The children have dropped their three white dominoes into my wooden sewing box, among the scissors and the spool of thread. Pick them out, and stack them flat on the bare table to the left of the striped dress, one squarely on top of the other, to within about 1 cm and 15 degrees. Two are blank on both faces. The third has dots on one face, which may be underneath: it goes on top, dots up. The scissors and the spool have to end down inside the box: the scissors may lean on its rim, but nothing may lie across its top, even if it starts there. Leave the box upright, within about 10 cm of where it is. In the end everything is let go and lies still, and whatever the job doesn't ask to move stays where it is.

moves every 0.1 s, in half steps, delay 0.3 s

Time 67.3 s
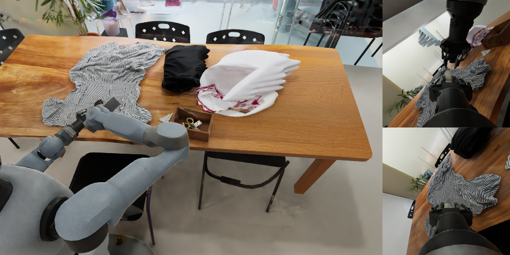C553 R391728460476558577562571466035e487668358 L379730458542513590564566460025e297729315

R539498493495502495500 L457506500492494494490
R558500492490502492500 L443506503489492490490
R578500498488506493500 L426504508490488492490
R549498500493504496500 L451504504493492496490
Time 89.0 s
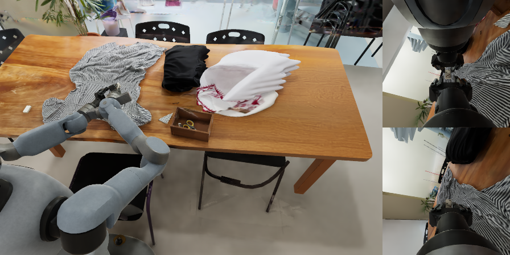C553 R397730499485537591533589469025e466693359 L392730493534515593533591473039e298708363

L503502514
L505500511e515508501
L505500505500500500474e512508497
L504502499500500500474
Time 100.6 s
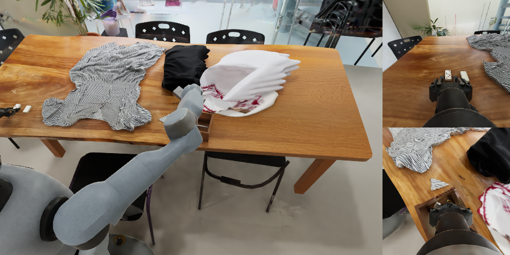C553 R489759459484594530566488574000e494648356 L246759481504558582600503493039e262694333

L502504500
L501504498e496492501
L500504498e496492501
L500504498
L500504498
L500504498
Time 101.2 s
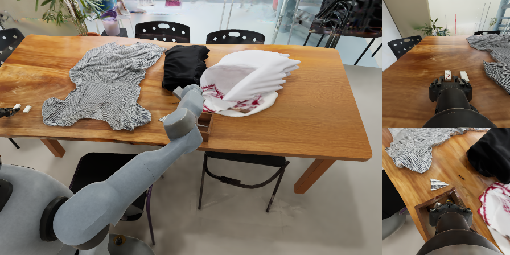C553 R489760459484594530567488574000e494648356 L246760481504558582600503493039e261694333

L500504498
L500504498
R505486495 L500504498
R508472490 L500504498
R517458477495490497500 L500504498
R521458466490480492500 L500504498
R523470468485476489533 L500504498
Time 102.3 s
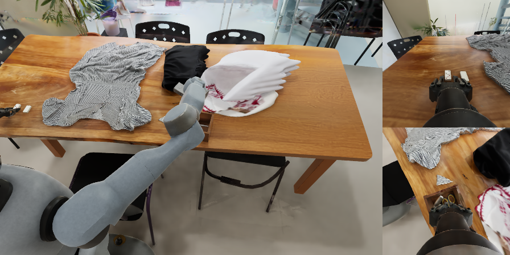C553 R492752452485597519554492584016e494642355 L246760481504558582600503493039e261694333

R521498474483474488500 L500504498
R517498484488484493500 L500504498
R518498488492488492500 L500504498
R517500484490486492500 L500504498
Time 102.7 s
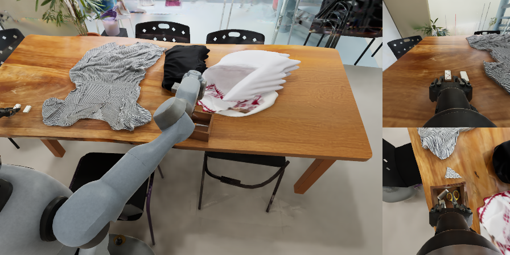C553 R495751446492600503534500594032e487642361 L246760481504558582600503493039e261694333

R510498483490484494500 L500504498
R513498487492486494500 L500504498
R510498491495492495500 L500504498
R508498492493492496500 L500504498
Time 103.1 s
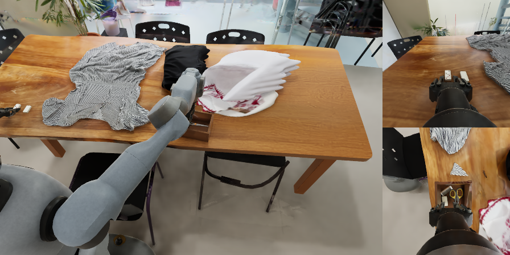C553 R497751443497600495524506597032e483643364 L246760481504558582600503493039e261694333

R511500485490488494500 L500504498
R510500489494492493500 L500504498
R507498494 L500504498
R504498499 L500504498
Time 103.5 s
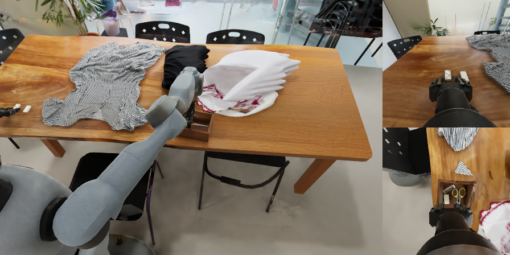C553 R499750441501599490516510598032e481644365 L246760481504558582600503493039e261694333

R504498501 L500504498
R504498499 L500504498
R503500497 L500504498
L500504498
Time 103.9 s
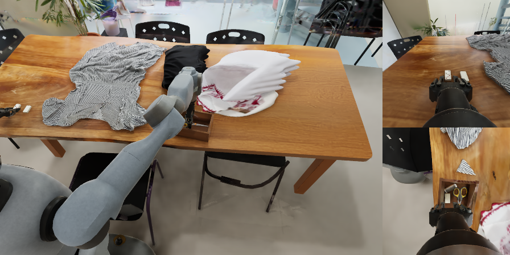C553 R499750441503599488514511598032e480644366 L246760481504558582600503493039e261694333

L500504498
L500504498
L500504498
L500504498
L500504498
L500504498
L500504498
R504502499501500504468 L500504498
R510504498499500506468 L500504498
R517510492500502508479 L500504498
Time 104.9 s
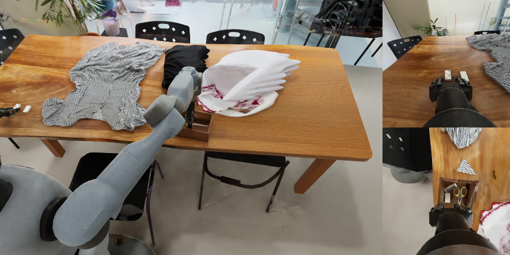C553 R500750440504599488514511598032e480644366 L246760481504558582600503493039e261694333

R518514491500502510500 L500504498
R515520486499502506500 L500504498
R511526485499502502500 L500504498
R501530487 L500504498
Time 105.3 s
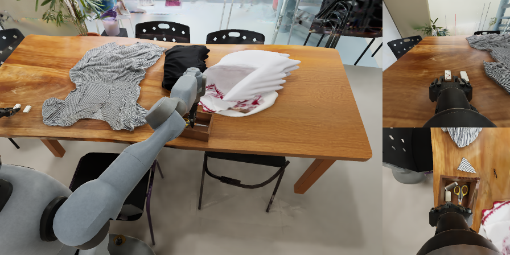C553 R502751439499599488514512598000e481647366 L246760481504558582600503493039e261694333

R498532492 L500504498
R494524499 L500504498
R491520504e483520508 L500504498
R488512511500494502500e482514511 L500504498
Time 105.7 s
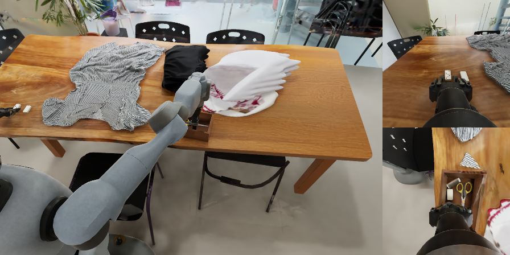C553 R504756436497599487514513598000e482650365 L246760481504558582600503493039e261694333

R495506512502488501500 L500504498
R497500515504484501500 L500504498
R498500517506480501500 L500504498
R495500520506478501500 L500504498
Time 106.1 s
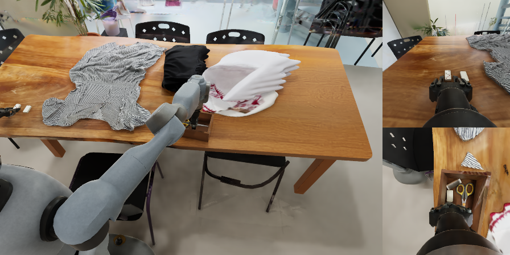C553 R503760437496599487511513598000e480653366 L246760481504558582600503493039e261694333

R492500516504478501500 L500504498
R493500514504486501500 L500504498
R492502510504488501500 L500504498
R493502512504484501500 L500504498
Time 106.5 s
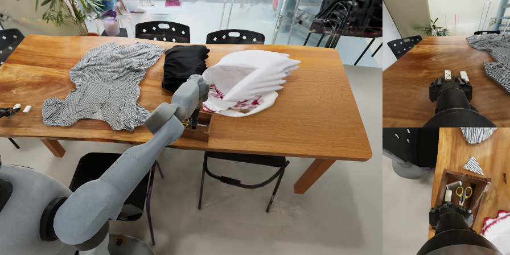C553 R503760440498599490496510599000e479653366 L246760481504558582600503493039e261694333

R492500510502488501500 L500504498
R494500510502492500500 L500504498
R494502508502490500500 L500504498
R493502506502494500500 L500504498
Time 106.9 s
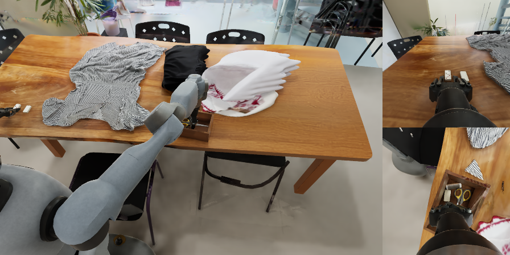C553 R502760442498600492486507599000e479653367 L246760481504558582600503493039e261694333

R495500503 L500504498
R497500503 L500504498
L500504498
L500504498
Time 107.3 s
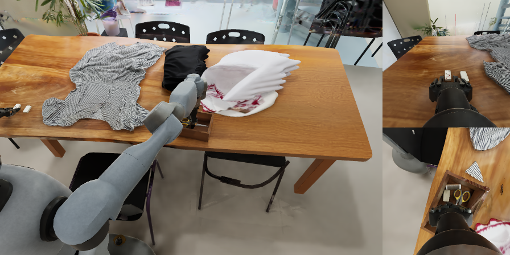C553 R501760443499600493481506598000e478653367 L246760481504558582600503493039e261694333

L500504498
L500504498
L500504498
L500504498
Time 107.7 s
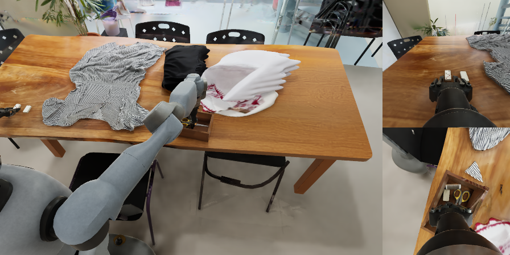C553 R501760443499600493481506598000e478653367 L246760481504558582600503493039e261694333

L500504498
L500504498
L500504498
L500504498
R503498495498504499500 L500504498
R506498492497510497500 L500504498
R509496487492520492500 L500504498
R512494481489526488500 L500504498
R508496482490528486500 L500504498
R507496478488530484500 L500504498
R499496478488530484500 L500504498
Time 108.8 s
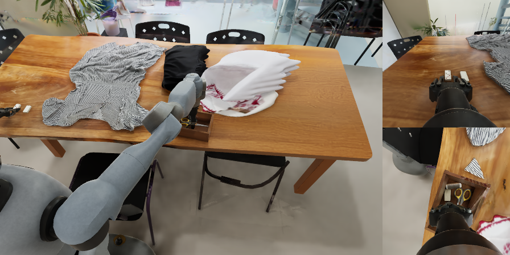C553 R502759441502599489492511599000e477653368 L246760481504558582600503493039e261694333

R497496480490530484500 L500504498
R497496480491522488500 L500504498
R492500485491516490500 L500504498
R492500492494510493500 L500504498
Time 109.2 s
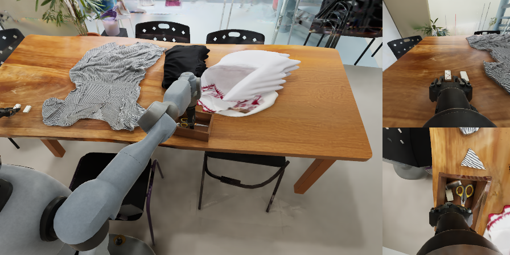C553 R503759437509598480516518597000e473655370 L246760481504558582600503493039e261694333

R490500500 L500504498
R495496503502500500500 L500504498
R496496507502498501500 L500504498
R502498510504494507500 L500504498
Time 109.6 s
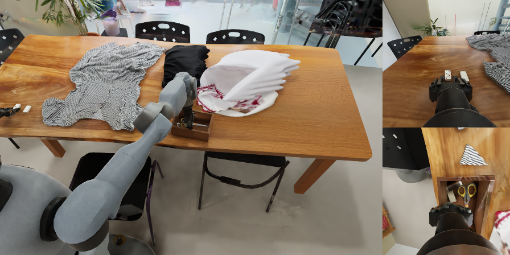C553 R500759434513596474527522594000e469657371 L246760481504558582600503493039e261694333

R505502513506490509500 L500504498
R506500507505494505500e513488495 L500504498
R503500505504488507500 L500504498
R507500511507480513500 L500504498
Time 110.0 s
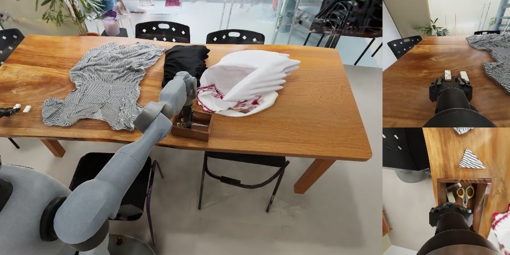C553 R500759436511597477523520595000e470657371 L246760481504558582600503493039e261694333

R509500510507484511500 L500504498
R508498506504488507500 L500504498
R502498508504486507500 L500504498
R503500503503492505500 L500504498
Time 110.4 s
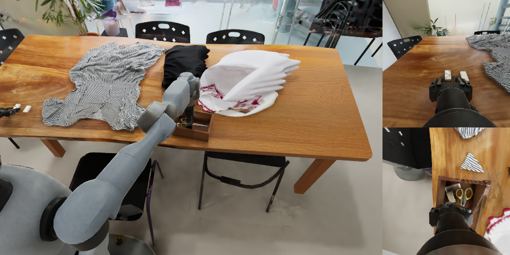C553 R500760438506598482511517598000e473655370 L246760481504558582600503493039e261694333

R504498501 L500504498
L500504498
L500504498
L500504498
